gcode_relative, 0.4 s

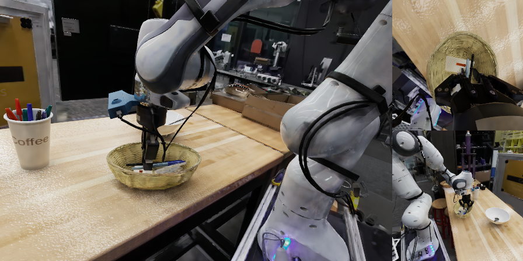R 380 99 32, -2 1 -100, 73 -68 -2, 33. Camera 56 514 350, 40 -84 -37, -86 -48 16

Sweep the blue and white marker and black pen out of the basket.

G91 G1 X0.0 Y-0.8 Z-0.2 A0.0 B0.0 C0.0 S0.5
